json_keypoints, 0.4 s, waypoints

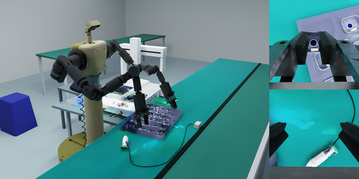R 584 -413 133, 26 -28 -92, -20 -95 23, 76. L 672 123 59, 52 -23 -82, -38 -92 2, 17. Camera 984 -1679 859, -32 88 -34, 94 34 0
{"right": {"points": [552.6, -379.6, 243.7, 593.5, -367.4, 121.7, 574.4, -459.1, 144.0]}, "left": {"points": [609.7, 150.9, 157.7, 664.9, 106.1, 59.3, 679.1, 140.4, 58.6]}}

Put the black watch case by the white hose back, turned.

{"right": {"points": [553.8, -380.1, 244.3, 593.7, -366.9, 121.8, 574.5, -459.9, 144.3]}, "left": {"points": [612.4, 138.9, 157.3, 669.1, 93.6, 58.7, 683.7, 139.3, 57.8]}}
